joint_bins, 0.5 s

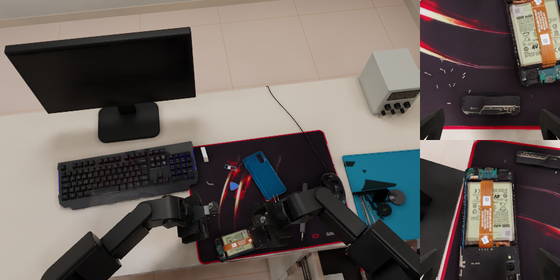R joints -40 34 55 -88 -52 68 51, 336 -71 66, -21 61 -77, 94 33 0, 86. L joints 33 -36 -49 101 53 -36 -68, 362 94 66, 8 -49 -87, -99 -16 0, 82. Camera 39 52 1182, 48 2 -88, 2 -100 -1

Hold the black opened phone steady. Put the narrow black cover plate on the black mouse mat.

done
